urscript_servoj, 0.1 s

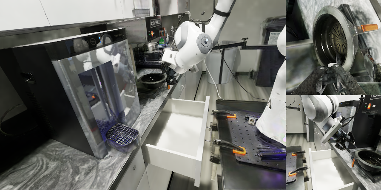R joints -38 3 19 -149 -142 152 66, 480 -197 321, 60 -52 -60, -46 39 -80, 44. Camera 278 533 626, 38 -80 -46, -92 -36 -14
servoj([-0.6633, 0.0447, 0.3292, -2.5967, -2.4729, 2.6489, 1.1513])
rq_move(128)

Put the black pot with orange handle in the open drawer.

servoj([-0.6706, 0.1796, 0.3084, -2.5021, -2.5155, 2.6242, 1.1527])
rq_move(127)
